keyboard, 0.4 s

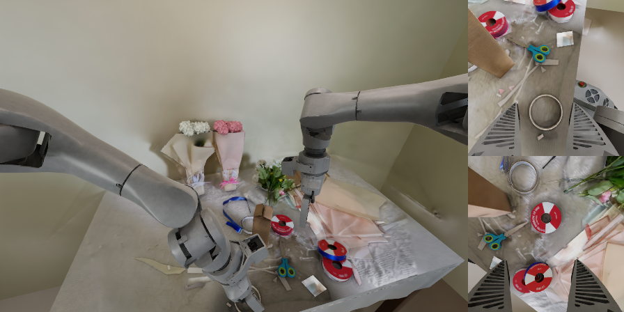R 257 523 468, 9 99 -6, 53 1 85, 119. L 41 604 262, 31 94 16, 43 1 -90, 99. Base. Camera 667, 0 52 85, 100 1 0

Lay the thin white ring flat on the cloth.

R> x1 L> a5 f39 s4 x1
